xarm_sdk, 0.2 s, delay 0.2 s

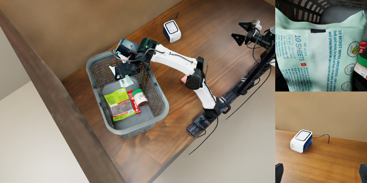R 241 -209 202, 97 23 -1, 23 -97 4, 101. L 405 535 258, 26 38 -89, -9 -90 -42, 70. Camera -71 844 1190, 35 -30 -89, -65 -76 0
right.set_servo_cartesian([241.4, -208.7, 201.7, 102.0, -87.7, 91.3])
right.set_gripper_position(850)
left.set_servo_cartesian([405.4, 535.3, 257.9, -154.7, -11.6, -11.4])
left.set_gripper_position(589)

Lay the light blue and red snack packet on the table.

right.set_servo_cartesian([241.4, -208.7, 202.0, 101.1, -87.8, 92.2])
left.set_servo_cartesian([385.2, 441.3, 341.3, -142.8, -6.0, -20.2])
left.set_gripper_position(551)
